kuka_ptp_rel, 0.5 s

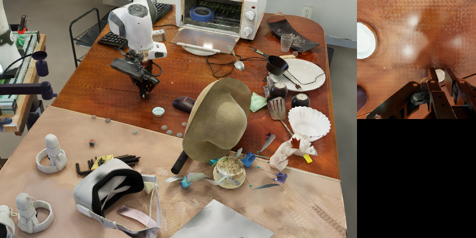R joints 30 49 -32 -122 63 154 -102, 515 -79 14, 2 -1 -100, -77 64 -2, 18. Camera 560 -1400 1009, 5 76 -65, 100 -6 0

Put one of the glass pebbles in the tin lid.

PTP_REL {A1 2.82, A2 -0.18, A3 -7.45, A4 1.01, A5 -0.63, A6 -5.68, A7 15.86}
GRIP(7.9)
